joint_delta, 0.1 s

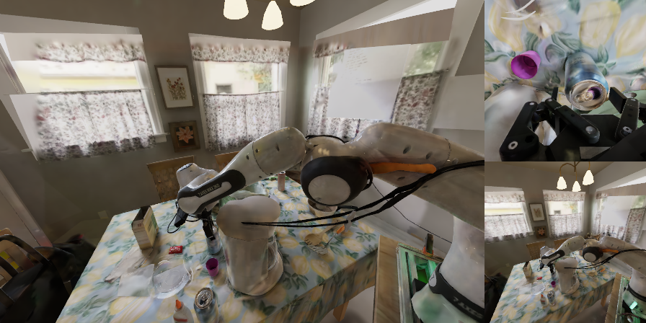R joints 20 65 -7 -56 1 112 142, 718 185 109, -12 -13 -98, 82 -57 -2, 81. Camera 228 478 663, 63 -69 -36, -75 -66 -7

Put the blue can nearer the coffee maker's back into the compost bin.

R503511496503497517505499
